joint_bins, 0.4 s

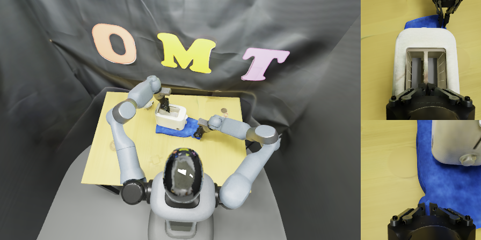R joints 30 53 -92 87 60 -23 -28, 490 -65 32, 7 43 -90, 99 -15 0, 9. L joints 130 72 -67 -55 -63 0 67, 605 126 178, -8 -29 -95, -98 22 1, 5. Camera -131 -2 1404, 48 3 -88, 5 -100 0

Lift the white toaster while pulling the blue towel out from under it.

131 129 123 128 132 130 129 0 126 128 128 128 128 129 129 0
